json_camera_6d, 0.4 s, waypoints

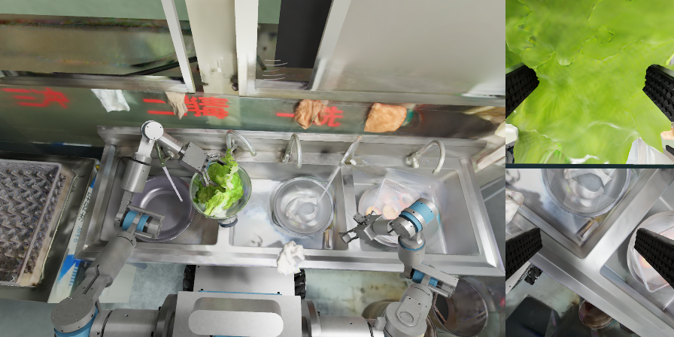R 371 223 1110, -6 19 98, 81 -57 16, 93. L -97 46 1169, 73 50 47, 29 -85 45, 85. Camera 1277, 2 -42 -91
{"right": {"position": [0.371, 0.223, 1.110], "rotation": [-0.586, -0.801, 0.117, 0.807, -0.567, 0.164], "gripper": 0.093}, "left": {"position": [-0.097, 0.046, 1.169], "rotation": [-0.622, 0.193, 0.759, 0.285, -0.846, 0.449], "gripper": 0.085}}

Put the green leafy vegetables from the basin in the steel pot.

{"right": {"position": [0.371, 0.223, 1.110], "rotation": [-0.587, -0.801, 0.117, 0.807, -0.567, 0.165], "gripper": 0.093}, "left": {"position": [-0.041, 0.042, 1.193], "rotation": [-0.680, 0.094, 0.727, 0.308, -0.863, 0.400], "gripper": 0.044}}
